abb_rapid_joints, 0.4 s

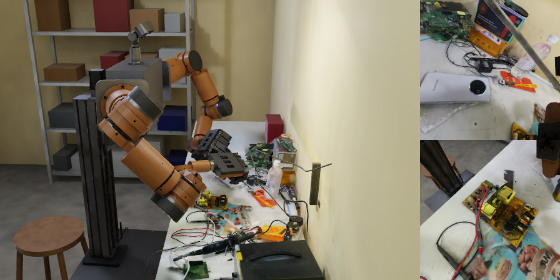R joints 134 -80 -10 85 -46 -74 -47, 319 -20 135, -31 45 -84, -94 0 34, 55, tips -96 -73 150, -106 -129 156, -83 -148 152, -37 -90 43, -19 -109 35. L joints -113 -83 -7 67 -67 65 -100, 323 42 167, 65 -8 -76, 72 -25 65, 19, tips -95 79 144, -92 109 144, -57 110 138, -37 90 42, -18 109 35. Camera 435 -1776 951, -10 93 -34, 99 11 0
T_ROB_R: MoveAbsJ [134.1,-80.0,-10.2,84.9,-46.4,-74.1,-47.4], vmax, fine, tool0;
T_ROB_R: g_MoveTo 55.3;
T_ROB_R: Set_thumb [-96.3,-73.0,149.9];
T_ROB_R: Set_index [-106.0,-129.0,155.9];
T_ROB_R: Set_middle [-82.7,-147.6,151.8];
T_ROB_R: Set_ring [-37.0,-90.2,42.7];
T_ROB_R: Set_little [-18.8,-108.9,35.0];
T_ROB_L: MoveAbsJ [-113.3,-83.1,-7.3,66.9,-66.7,64.9,-99.8], vmax, fine, tool0;
T_ROB_L: g_MoveTo 18.8;
T_ROB_L: Set_thumb [-95.4,78.9,144.2];
T_ROB_L: Set_index [-92.1,108.8,144.4];
T_ROB_L: Set_middle [-57.0,109.6,138.2];
T_ROB_L: Set_ring [-37.1,90.4,41.8];
T_ROB_L: Set_little [-18.4,108.9,34.7];

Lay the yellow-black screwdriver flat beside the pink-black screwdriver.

T_ROB_R: g_MoveTo 54.2;
T_ROB_R: Set_thumb [-96.3,-73.1,149.8];
T_ROB_R: Set_index [-106.4,-129.6,156.1];
T_ROB_R: Set_middle [-82.5,-147.3,151.8];
T_ROB_R: Set_ring [-37.0,-90.3,43.2];
T_ROB_R: Set_little [-19.1,-109.2,34.6];
T_ROB_L: MoveAbsJ [-113.8,-78.7,-5.0,74.6,-73.8,72.3,-102.8], vmax, fine, tool0;
T_ROB_L: g_MoveTo 17.1;
T_ROB_L: Set_index [-92.1,108.9,144.3];
T_ROB_L: Set_middle [-57.4,110.3,138.5];
T_ROB_L: Set_ring [-37.1,90.6,42.2];
T_ROB_L: Set_little [-18.7,109.3,34.3];
